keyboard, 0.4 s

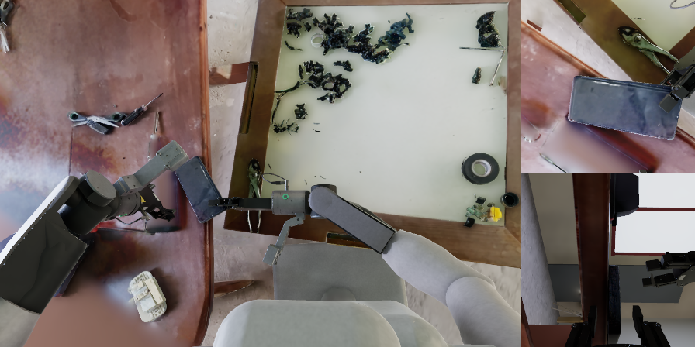R -290 850 128, -100 0 4, 0 -100 0, 39. L -405 780 132, -3 99 16, 62 14 -77, 70. Camera 977, -20 95 22, 98 21 0

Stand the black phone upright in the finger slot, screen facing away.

R> d1 f1 x39
